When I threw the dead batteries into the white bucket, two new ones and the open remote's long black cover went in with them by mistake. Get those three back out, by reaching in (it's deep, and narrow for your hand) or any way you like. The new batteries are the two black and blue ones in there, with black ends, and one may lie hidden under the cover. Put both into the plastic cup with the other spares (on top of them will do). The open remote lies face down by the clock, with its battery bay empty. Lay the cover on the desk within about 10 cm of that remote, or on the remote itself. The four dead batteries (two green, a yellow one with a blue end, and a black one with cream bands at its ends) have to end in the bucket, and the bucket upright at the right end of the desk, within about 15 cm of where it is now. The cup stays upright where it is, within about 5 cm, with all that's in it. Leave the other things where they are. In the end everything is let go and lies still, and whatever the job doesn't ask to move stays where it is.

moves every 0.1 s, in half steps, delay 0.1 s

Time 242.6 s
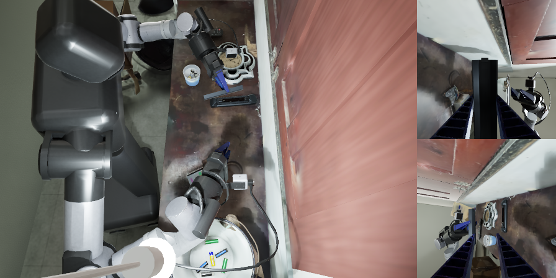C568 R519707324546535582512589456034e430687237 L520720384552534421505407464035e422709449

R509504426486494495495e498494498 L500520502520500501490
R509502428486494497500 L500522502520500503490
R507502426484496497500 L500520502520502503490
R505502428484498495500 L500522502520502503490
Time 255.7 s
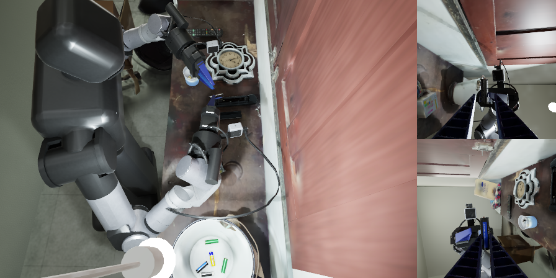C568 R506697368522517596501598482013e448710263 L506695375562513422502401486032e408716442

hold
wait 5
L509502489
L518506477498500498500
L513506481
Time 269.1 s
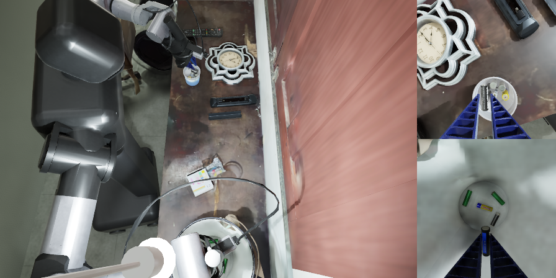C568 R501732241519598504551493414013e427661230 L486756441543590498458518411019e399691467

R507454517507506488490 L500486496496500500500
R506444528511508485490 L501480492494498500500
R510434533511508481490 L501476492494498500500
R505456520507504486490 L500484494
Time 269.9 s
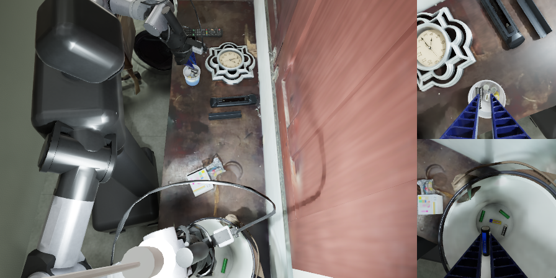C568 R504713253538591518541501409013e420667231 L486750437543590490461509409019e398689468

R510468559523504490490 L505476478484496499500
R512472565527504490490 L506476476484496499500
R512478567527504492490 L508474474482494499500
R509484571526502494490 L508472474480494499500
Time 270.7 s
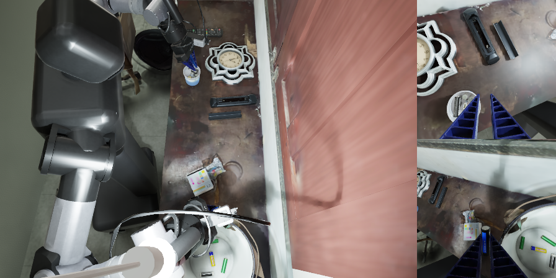C568 R508706281547574548537532413013e420676233 L488739426545584469467483407019e399690467

R505494573526498502490 L510470471480494501505e509516491
R505494573526498504490 L510470471478494501500
R503494572526498506490 L508470470478494503500
R503494572526498508490 L510468471476494502500
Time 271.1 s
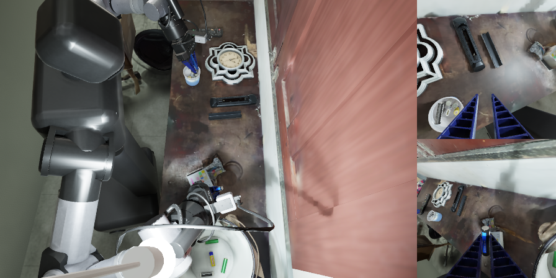C568 R509704296545565561537549421013e424680234 L490733419545578458472468410023e400693465

R501494572525496510490e529526510 L510466469476494502500
R501494572523494512490e535526510 L510468469476494502500
R501492572523494512490 L508466466476494502500
R501492572523494514490 L510464467474494502500
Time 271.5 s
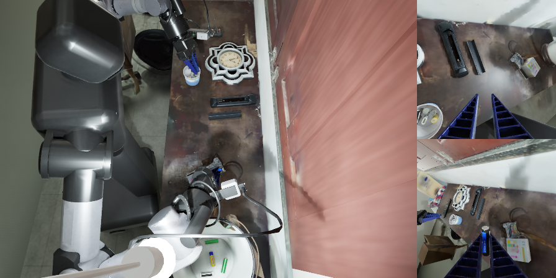C568 R509703311538556573535565432013e430684236 L491727411545571446476451416023e402695464

R501492572523494516490 L510464465474496502500
R501492570521494515490 L510464465474494504505
R499492570521494517490 L511462463472494504505
R499492570521492517490 L511462463472496504500
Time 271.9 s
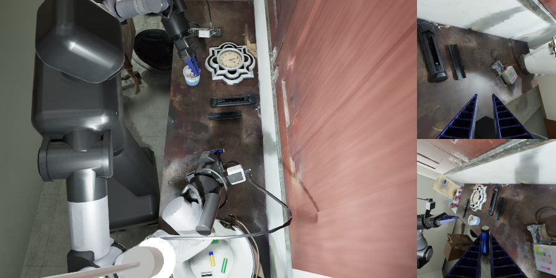C568 R509701326529547583528579445013e438687238 L493719403546560434481434427027e404698462

R499492572519492515490 L513462463472496506500
R499492572519494515490 L513460459472496506500
R499492570519492517490e542534535 L511462457470498506500
R499492570519492517490e541536541 L513462457470498506500
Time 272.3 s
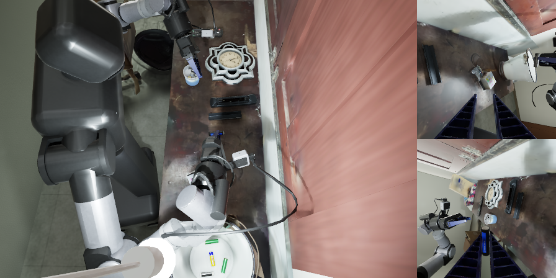C568 R509699340520538591521589459013e446691244 L495711394545546423485419443027e408702459

R499490570517494515490 L515462457469498508500
R499492570517494515490 L513460455469500508500e524528470
R499492568517494513490 L515462457469500508500e522530467
R499496542509496509490 L510478475482500505500
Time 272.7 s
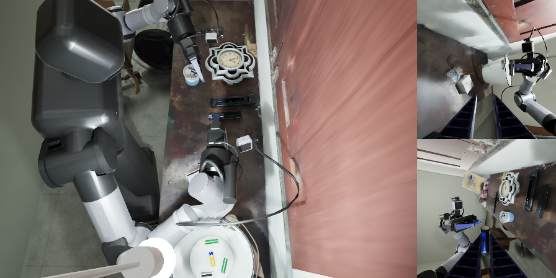C568 R509698355512527595512595471013e453697251 L498702385543530415491408463027e411707454

R500496534508496507490 L509482479484500505500
R501496538509496509490 L510478475482500505500
R499496538507496509490 L510480475482500505500
R500496528506498506490 L507484480486500505500
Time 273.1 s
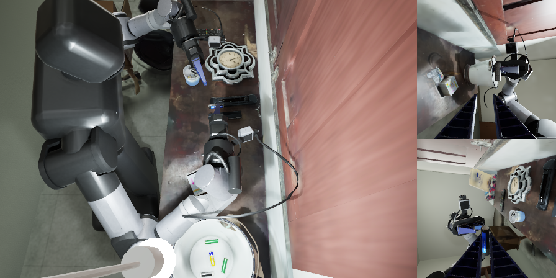C568 R509697361509523597508597476013e457700256 L499699380542522412494404473027e414710450

R500496524506498504490 L507488484490500503500
R501498520504498504490 L507490488492500501500
R501498516504498504490 L505492490492500501500
R499500514 L505494492494500502500
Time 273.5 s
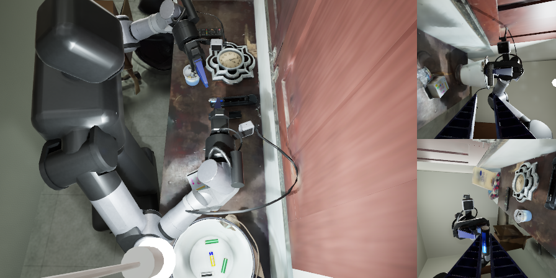C568 R509696366507520598505598480013e459702259 L500697377541517411496402480027e415711448

R499500514502498502490 L505494492494500502500
R499498514502498502490 L505494492494500502500
R499498512504498504490 L505494492494500504500
R499498510e501510514 L502494494
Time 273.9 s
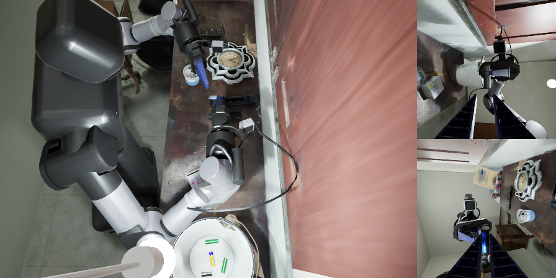C568 R509696368506518598504598482013e460703261 L501695375541514410497401484027e416712447

R500500506 L502496498
hold
hold
hold
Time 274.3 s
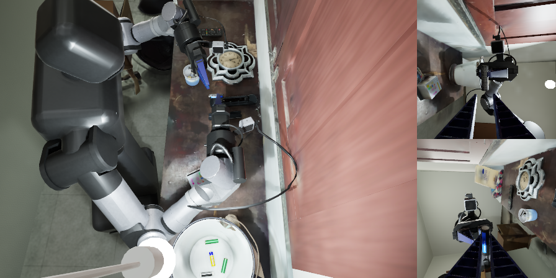C568 R509696369505517598503598483013e460704263 L502695375541513410498401485027e417712446

hold
L507502486
L512502475500498498500
L507502478
L505500482
L507502482
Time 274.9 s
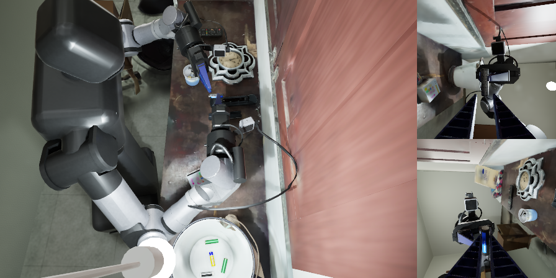C568 R509696369505517598503598483013e460704263 L503695371542513410497401485027e418713445

L505502484
L505502488
L507500488
L507502488
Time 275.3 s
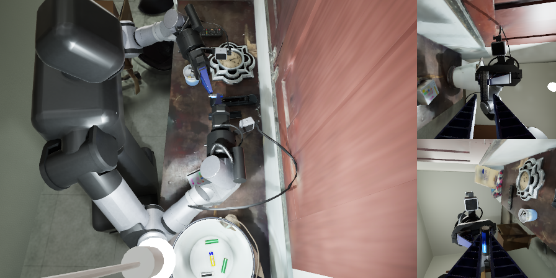C568 R509696369505517598503598483013e460704263 L504696368542513410497401485027e419713443

L505502488
L505502492
L502500496500500498472
L502500500500500498472
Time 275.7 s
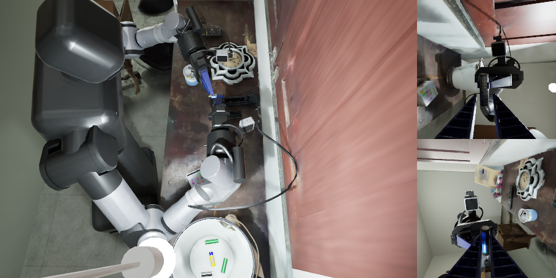C568 R509696369505517598503598483013e460704263 L505696366542513410497401485014e421714443

L500500500500500500486
L500500500500500500487
L500500500500500500487
L500500500500500500487
R500502500500500500516
R500502500500500500516
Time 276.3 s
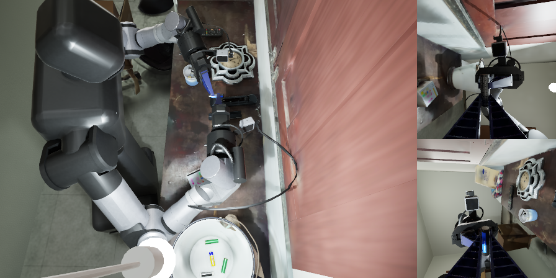C568 R510696369505517598503598483015e460704263 L506696366542512410497401485013e421714442

R500500500500500500513
hold
hold
hold
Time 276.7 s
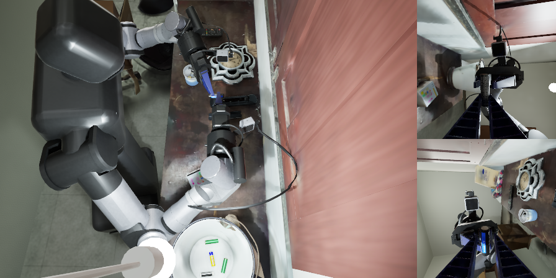C568 R510696369505517598503598483028e460702261 L506696366542512410497401485013e420713444

hold
R497498482492500497500 L491502521502500500490
R497494462486500497500 L479504545506500500490
R502490448482500495500 L476518557516498499490
R500490446480500495500 L478528557522496499490
R499488450482502495500 L478536553526496502490
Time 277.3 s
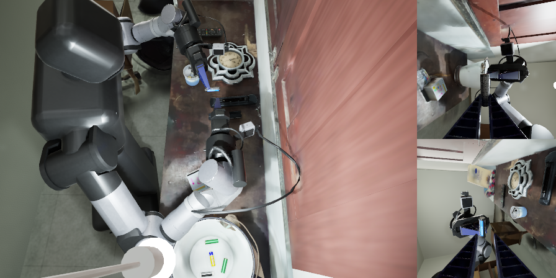C568 R509695360505529595505595470028e461697256 L501699376543521412497403475013e416711448

R499490458484500495500 L479540551530498502490
R500494476490500497500 L479540551530500500490
R503494492 L479540551530498500490
L479540551530498502490
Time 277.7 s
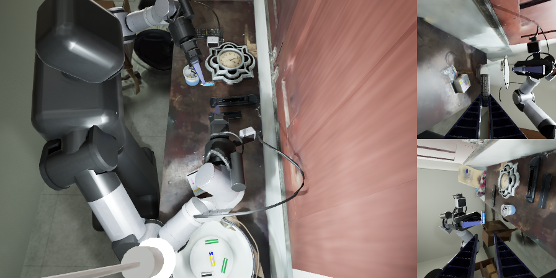C568 R508694355506536593507593464028e461692252 L497708387544540419498411455013e411705455

L477540551528500502490
L479540551530500500490e479484517
L479540551530498502490
L479538551528500502490
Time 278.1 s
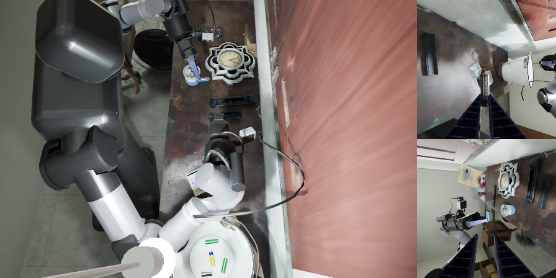C568 R509694354506536593507593464028e461692251 L493715396544555429499421439013e407701459

L479540551530500502490
L479540551530500502490
L477540551528500502490
L477542551526500502490
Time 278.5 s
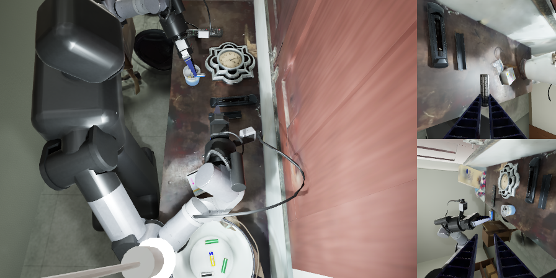C568 R509694354506536593507593464028e461692251 L489724407543569442500436423013e403697463

L477540549526502502490
L477540551526502504490
L477540551526500504490
L477542549524500504490
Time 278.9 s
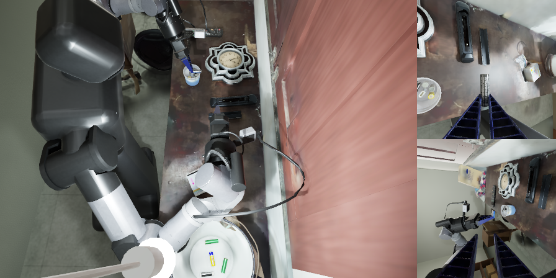C568 R509694354506536593507593464028e461692251 L485733419542581458501454411013e398693465

L475542546522502503490
L477542549522502503490
L477542547520502503490
L486524525510502503490e488504495
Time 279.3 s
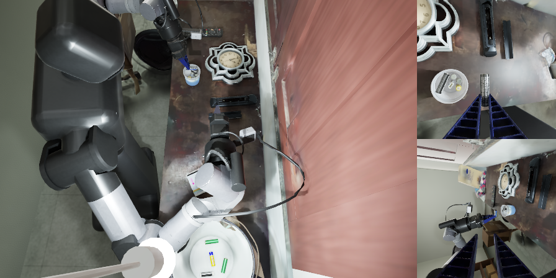C568 R509694354506536593507593464028e461692251 L480742430540587471500469405013e393692465

L486522523508500503490e490506493
L488524531512500501490
L486526529512500503490
L491516517506500502490
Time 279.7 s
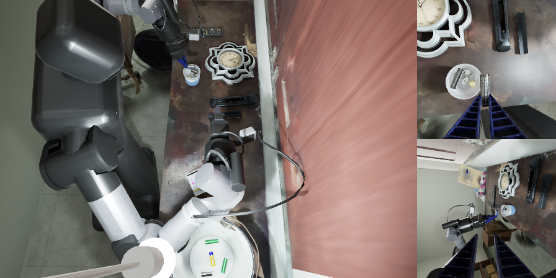C568 R509694354506536593507593464028e461692251 L478746434539589477500475403013e391692464

L493514514504500502490
L493514516506500500490
L493514516
L493510512504500500490
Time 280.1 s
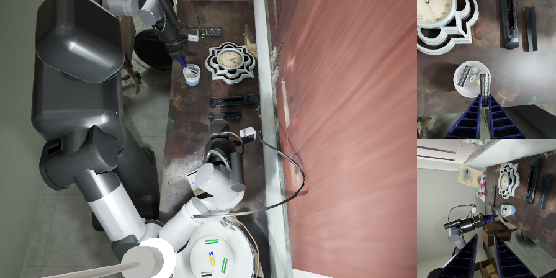C568 R509694354506536593507593464028e461692251 L477749437538590480499479402013e389692464

L495508510
L495508508
L495508508502500502490
L495508512
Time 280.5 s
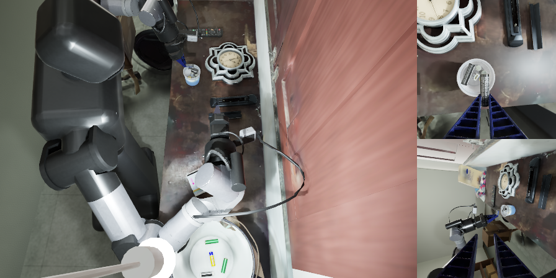C568 R509694354506536593507593464028e461692251 L476750439538591482500480402013e388691464

L497506508504500500490
L498504506
hold
hold
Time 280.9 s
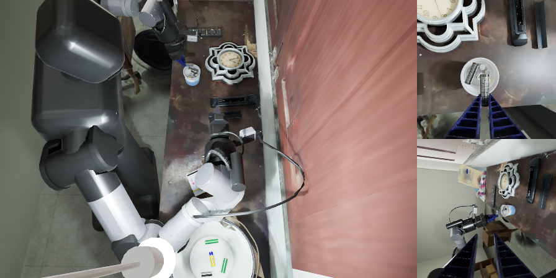C568 R509694354506536593507593464028e461692251 L475751440538591483500482402013e388692464

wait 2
L509512491498500500490
L519522481
L519532479496500502490
L519534481
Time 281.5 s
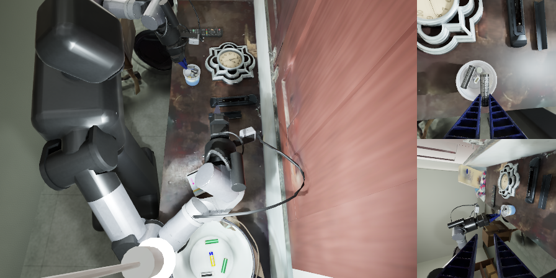C568 R509694354506536593507593464028e461692251 L478755437538591482499480402013e390694463

L511534489
L504530494
L500528500
L500526500
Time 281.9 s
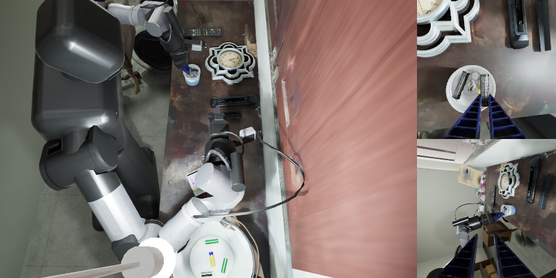C568 R509694354506536593507593464028e461692251 L480761436538591481499480402013e392697461

L500524500
L500522500
L500514502
L500506500
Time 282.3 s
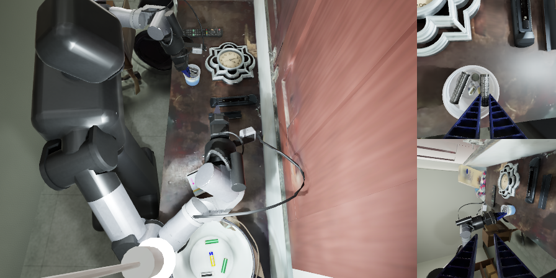C568 R509694354506536593507593464028e461692251 L480765436538591481499480402013e392699460

L500502500498498500514
L500502500498498500506
hold
hold
